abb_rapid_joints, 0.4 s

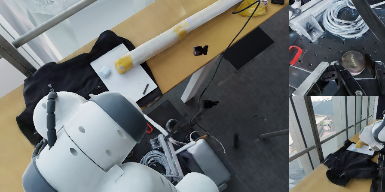R joints 18 30 -8 -137 -6 119 -8, 252 6 90, -72 -27 -64, -38 93 3, 48. Camera 142 6 1091, 25 -18 -95, -58 -81 0
MoveAbsJ [17.7,29.6,-7.7,-137.4,-6.0,119.2,-8.5], vmax, fine, tool0;
g_MoveTo 48.4;

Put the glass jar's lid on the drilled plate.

MoveAbsJ [16.3,29.8,-7.4,-137.6,-6.5,120.6,-6.5], vmax, fine, tool0;
g_MoveTo 8.5;
